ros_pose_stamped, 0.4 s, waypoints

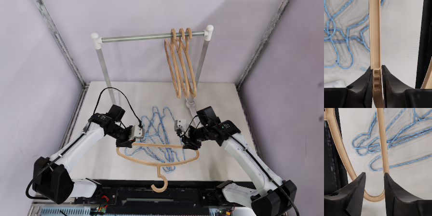R 201 -114 214, 7 69 -72, 99 -11 0, 28. L 217 143 151, -5 -59 -80, -100 0 6, 12. Camera -116 -4 958, 57 0 -82, 1 -100 1
right_pose: {position: {x: 0.2014, y: -0.1138, z: 0.2137}, orientation: {x: -0.689, y: -0.619, z: -0.279, w: 0.254}}
right_gripper: {position: 0.0279}
left_pose: {position: {x: 0.2175, y: 0.1430, z: 0.1513}, orientation: {x: 0.678, y: -0.665, z: 0.202, w: 0.241}}
left_gripper: {position: 0.0120}

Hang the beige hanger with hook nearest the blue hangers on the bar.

right_pose: {position: {x: 0.1759, y: -0.1521, z: 0.2437}, orientation: {x: -0.776, y: -0.532, z: -0.265, w: 0.211}}
right_gripper: {position: 0.0278}
left_pose: {position: {x: 0.2275, y: 0.1451, z: 0.1633}, orientation: {x: 0.728, y: -0.557, z: 0.225, w: 0.330}}
left_gripper: {position: 0.0000}
